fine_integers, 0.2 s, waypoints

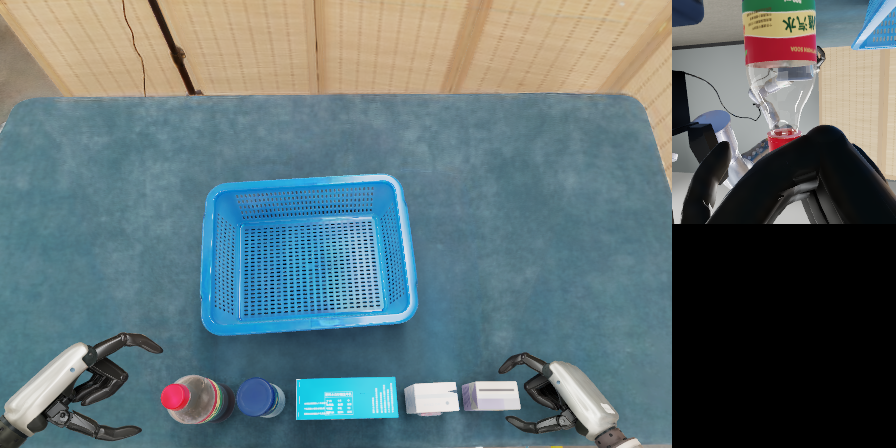R 254 -287 69, -4 97 -25, 100 4 0, 63, tips -37 85 120, -50 137 130, -45 78 79, -57 79 65, -69 78 49. L 242 225 227, -12 -98 -15, 99 -13 4, 86, tips 19 77 133, 32 149 137, 36 77 86, 48 79 70, 62 79 57. Camera 214 -17 842, 39 1 -92, 2 -100 0
25430,-28688,6894,-13652,-14151,-10501,6302,-3660,8468,12000,-5012,13661,13021,-4481,7797,7919,-5688,7887,6460,-6890,7841,4940,24211,22466,22696,14415,12154,-11875,8572,1940,7677,13288,3245,14917,13686,3559,7743,8610,4766,7870,7000,6208,7919,5716

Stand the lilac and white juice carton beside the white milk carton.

25436,-29231,11672,-13673,-14204,-10448,7066,-3627,8527,11934,-5013,13654,13021,-4481,7797,7918,-5687,7887,6459,-6890,7841,4940,24209,22464,22695,14412,12150,-11876,9202,1929,7733,13249,3255,14853,13697,3559,7743,8610,4766,7870,7000,6208,7919,5716
